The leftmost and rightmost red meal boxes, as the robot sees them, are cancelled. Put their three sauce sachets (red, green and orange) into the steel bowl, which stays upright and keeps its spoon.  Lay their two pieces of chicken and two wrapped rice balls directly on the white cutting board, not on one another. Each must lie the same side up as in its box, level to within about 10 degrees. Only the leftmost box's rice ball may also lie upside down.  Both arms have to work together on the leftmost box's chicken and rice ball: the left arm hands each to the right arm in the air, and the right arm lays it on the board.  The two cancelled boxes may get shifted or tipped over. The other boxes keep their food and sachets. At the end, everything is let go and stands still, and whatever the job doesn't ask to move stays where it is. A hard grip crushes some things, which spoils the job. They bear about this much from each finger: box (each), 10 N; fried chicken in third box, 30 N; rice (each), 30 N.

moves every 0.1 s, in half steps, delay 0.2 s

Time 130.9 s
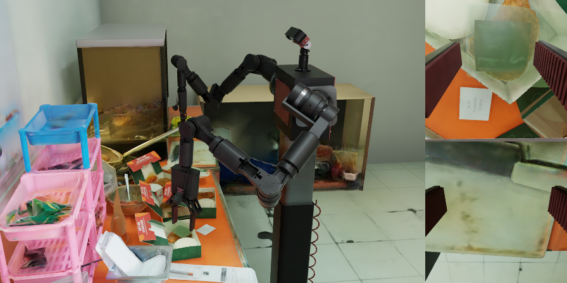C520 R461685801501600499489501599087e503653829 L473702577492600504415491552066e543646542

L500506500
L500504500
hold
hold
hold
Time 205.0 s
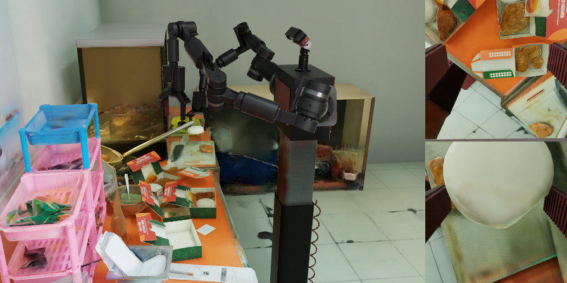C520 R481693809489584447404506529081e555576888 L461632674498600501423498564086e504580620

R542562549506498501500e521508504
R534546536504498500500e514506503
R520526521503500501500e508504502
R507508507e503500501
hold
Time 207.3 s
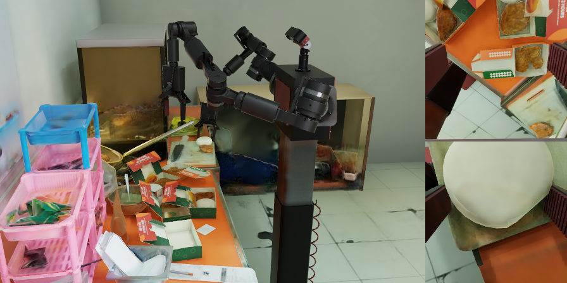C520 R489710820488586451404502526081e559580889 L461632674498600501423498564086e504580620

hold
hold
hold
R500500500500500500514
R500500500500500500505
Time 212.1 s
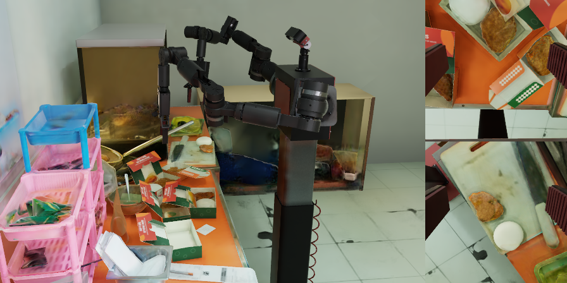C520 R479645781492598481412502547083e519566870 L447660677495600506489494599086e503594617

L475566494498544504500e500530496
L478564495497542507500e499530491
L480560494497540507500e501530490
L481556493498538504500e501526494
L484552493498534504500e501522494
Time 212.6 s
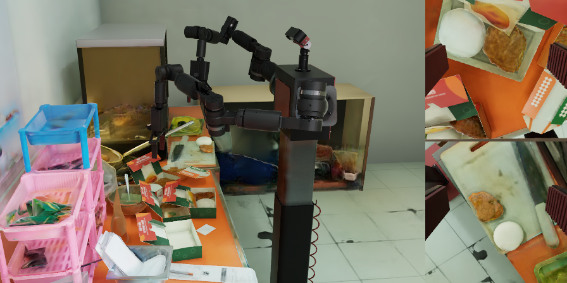C520 R479645781492598481412502547083e519566870 L440676676491599506531496595086e502602615

L487546494498528504500e501520494
L489540493498524504500e502518496
L490532495498520504500e501514497
L492524495498516501500e502510499
L496514498498508501500e501506502
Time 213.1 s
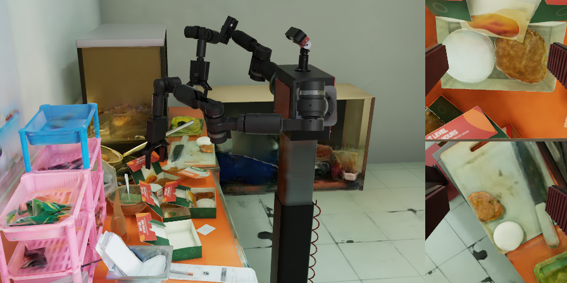C520 R479645781492598481412502547083e519566870 L436687675490599507555500584086e503607614

L500504500e500502500
hold
hold
hold
hold
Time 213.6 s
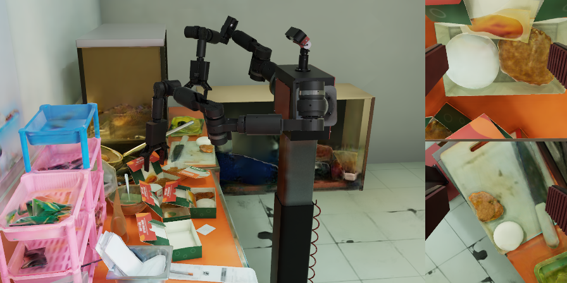C520 R479645781492598481412502547083e519566870 L436688674489599507558501581086e503609614

L497528502500502500500e504512510
L490578506500504500500e510532524
L493590504499504498500e513536529
L499548503e509520518
L500512500
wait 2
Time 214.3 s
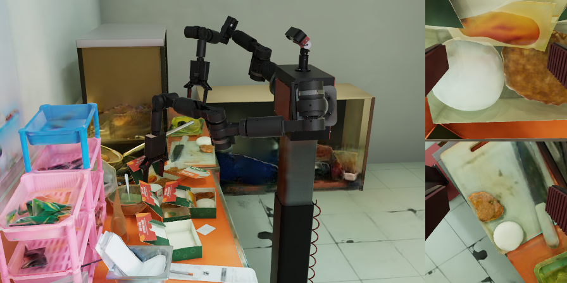C520 R479645781492598481412502547083e519566870 L435702674490599506560501580086e505613618

hold
L501502502
hold
L500504500
L499506498
L500506500
L500504500
L500506500
L498506501
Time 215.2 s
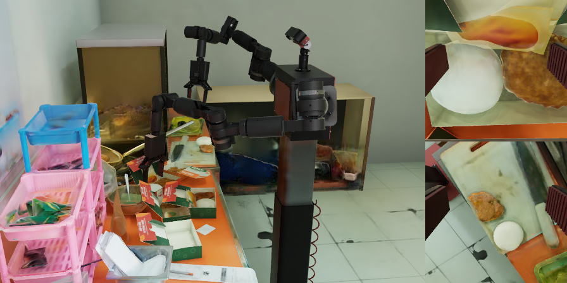C520 R479645781492598481412502547083e519566870 L434703675490599506560501580086e505614618

L501506502
L501504502
hold
hold
hold
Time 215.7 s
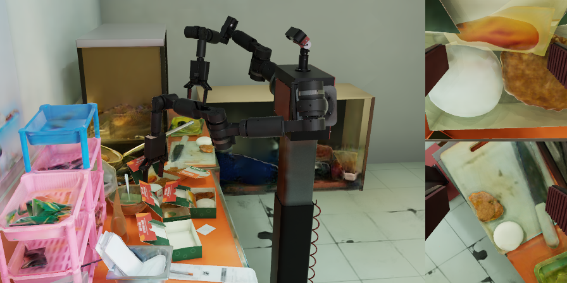C520 R479645781492598481412502547083e519566870 L434704675490599506560501580086e505614619

hold
L498500501
L497500502
L497502502
L497502502
L494500501
L495500503
L497500502
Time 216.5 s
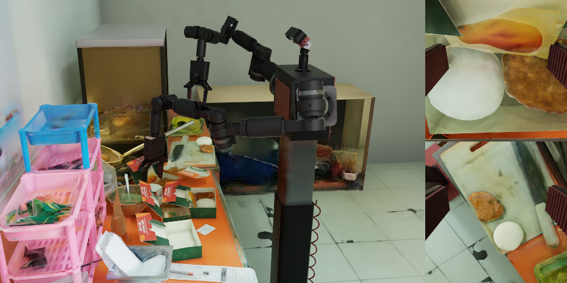C520 R479645781492598481412502547083e519566870 L433705675490599506560501580086e506614620

L497500502
L497502502
L499504503
L499506503
L498506501
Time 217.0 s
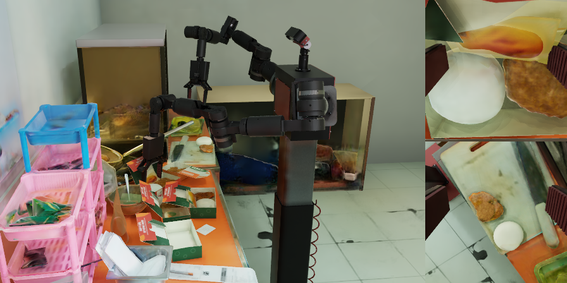C520 R479645781492598481412502547083e519566870 L432705676490599506560501580086e506613623

L498504501
L498504501
L498504501e500500496
L500504500e500500496
L498504501e500502496
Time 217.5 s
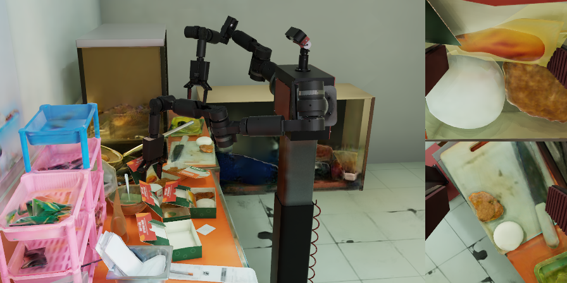C520 R479645781492598481412502547083e519566870 L432706676490599506560501580086e507613624

L498504501
L500500500
hold
hold
hold
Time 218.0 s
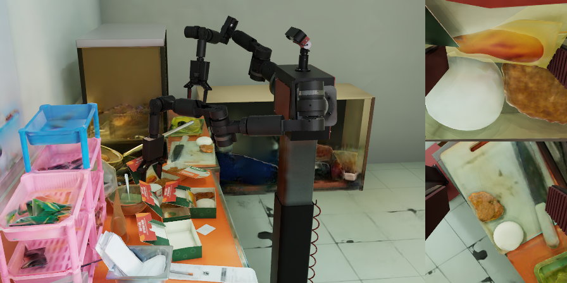C520 R479645781492598481412502547083e519566870 L432706676490599506560501580086e507613625

hold
L500498500500500500495
L500494500500500500495
L500496500500500500495
L500498500500500500494
L500498500500500500494
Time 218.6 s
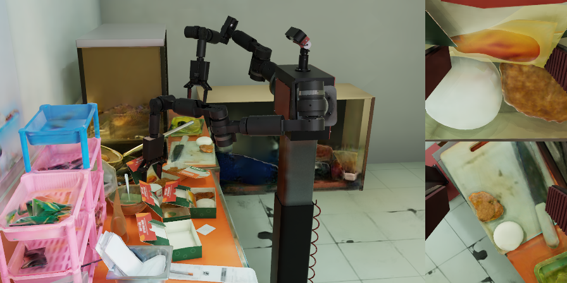C520 R479645781492598481412502547083e519566870 L432706677490599507560501580081e507613625

L500500500500500500494
L499500498500500500494
L499500498500500500495
L499500498500500500495
L505494504500500500507
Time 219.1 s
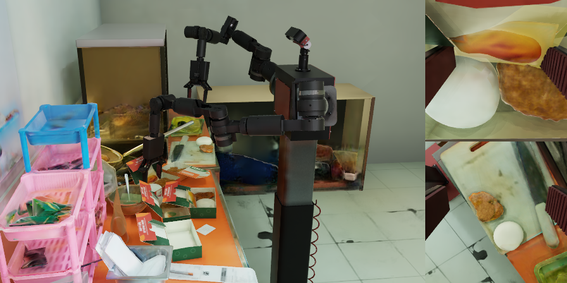C520 R479645781492598481412502547083e519566870 L432705677490599507560500580075e507612624

L511490510
L520458497
L523430484
L513418471501500502500
L503414467501496502500
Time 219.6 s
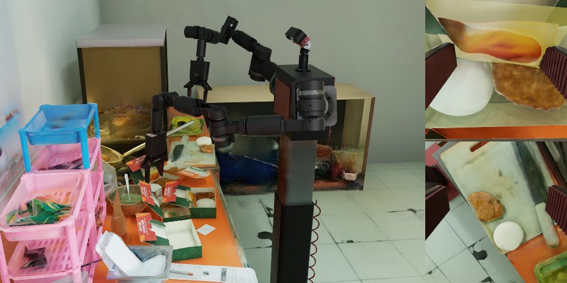C520 R479645781492598481412502547083e519566870 L436698676490599506560501580074e505610618

L490420461499488503500
L482424455500480504500
L478426453501478506500
L477426451501476506500
L487456471502486503500
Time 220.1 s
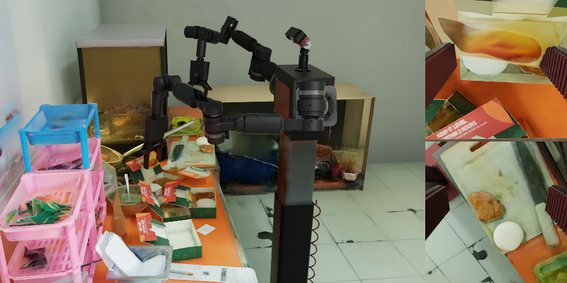C520 R479645781492598481412502547083e519566870 L433676665486599505547502589074e501603606

L495486491
hold
hold
hold
L493500488500492500500e501504497
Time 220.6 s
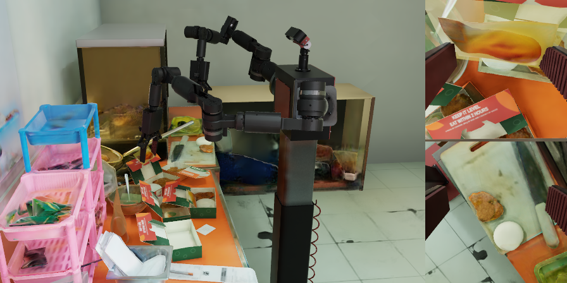C520 R479645781492598481412502547083e519566870 L432671662484599506543502590074e501601601

L473500453500472504500e500518481
L454500411501450509500e501534460
L443498378505436511500e502542447
L443496366506430513500e506544442
L454496376505438511500e508536453
L472498416503462508500e506524468
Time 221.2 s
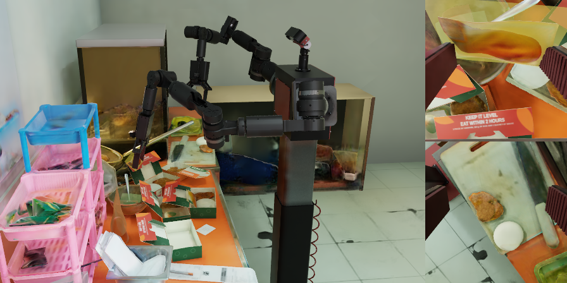C520 R479645781492598481412502547083e519566870 L420671639475597499496500600074e501607594

L491500466500486504500e503510486
L499500494
hold
hold
hold
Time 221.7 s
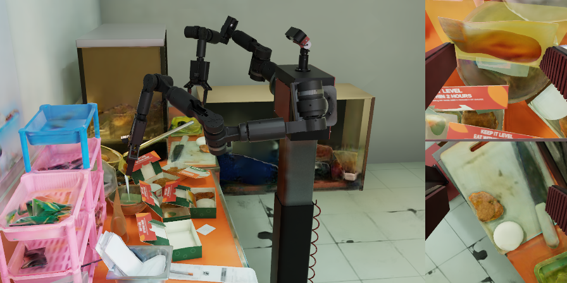C520 R479645781492598481412502547083e519566870 L417670628471596495479499598074e502612589

L496540505500500496500e501508509
L490626511503502489500e505530523
L490686506503500486500e510550531
L496656498502498492500e511544526
L503572493e506522510
L500516500
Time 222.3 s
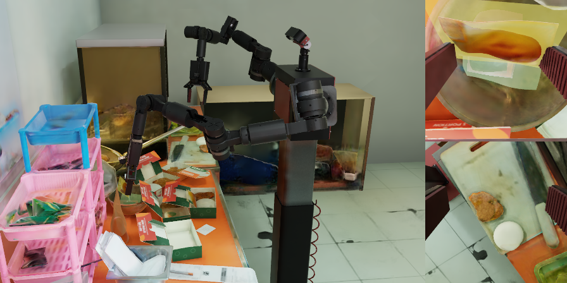C520 R479645781492598481412502547083e519566870 L415700629478598496479499598074e503617593

hold
hold
hold
hold
L500500500500500500514
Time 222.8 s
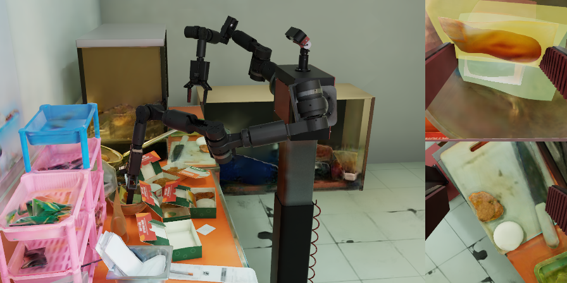C520 R479645781492598481412502547083e519566870 L415702628479598496479499598074e504620593

L500500500500500500512
L500500500500500500510
hold
hold
hold
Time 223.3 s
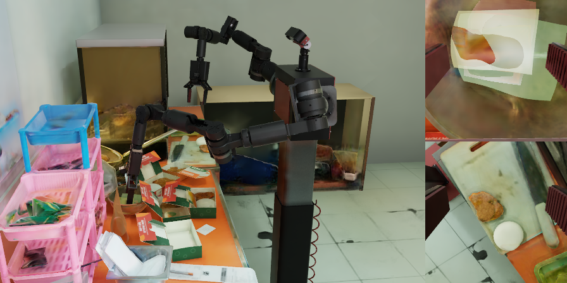C520 R479645781492598481412502547083e519566870 L415702628479598496479499598084e504620593

hold
L500462500
L500426500
L498408501
L498408501
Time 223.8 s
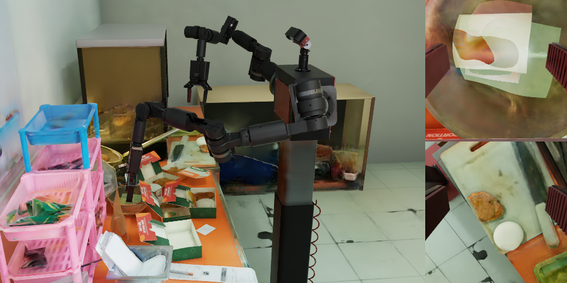C520 R479645781492598481412502547083e519566870 L415695629479598496479499598084e503617592

L516416492500508500500
L537424484500516500500
L544428480500518500500
L545430477500518500500
L546430479501518502500
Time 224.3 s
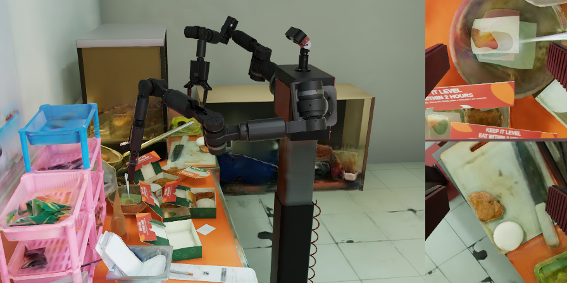C520 R479645781492598481412502547083e519566870 L422671626479598499490499600084e502609585

L544430480501518502500
L525460487500510500500
L504488495
hold
hold
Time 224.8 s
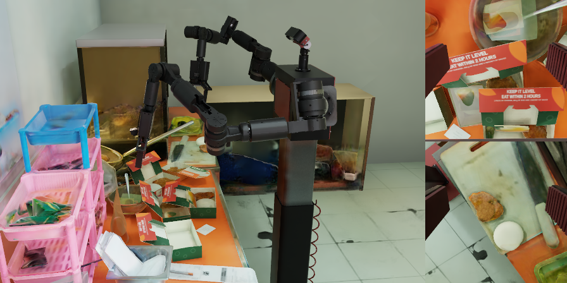C520 R479645781492598481412502547083e518566870 L430660623479598501499499600084e503607577

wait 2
R499498494e491500494
R498494478505504497500e464498473
R496488460510506494500e434492442
R497480445515506493500e419484414
R499474437518508496500e417476392
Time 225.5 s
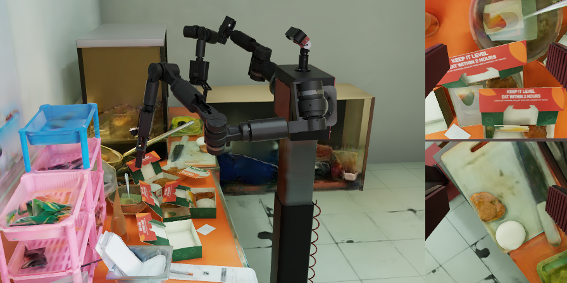C520 R478644777494599484414503550084e512565863 L430661623479598501499499600084e503607577

R502470435523508500500e425470379
R504470441523506502500e443466380
R506474452519504505500e463470398
R505482471512504504500e482480436
R503492486e493492474
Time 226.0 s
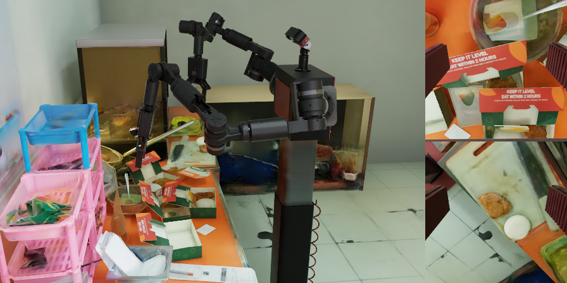C520 R479637763494600503419493558084e496560840 L430661623479598501499499600084e503607577

hold
hold
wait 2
R491500489498502501500e496502493
R470504460496506505500e486508473
R444512417491512508500e474516446
